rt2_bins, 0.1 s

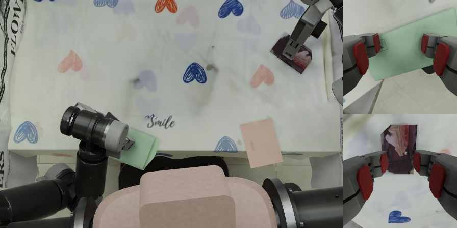R 479 -418 54, -6 -6 -100, -72 70 0, 58. L 269 164 22, 9 -9 -99, -75 -67 -1, 90. Camera 81 16 1173, 19 -2 -98, -11 -99 0

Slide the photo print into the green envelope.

0 129 128 127 128 128 128 117 128 128 128 128 128 128 40
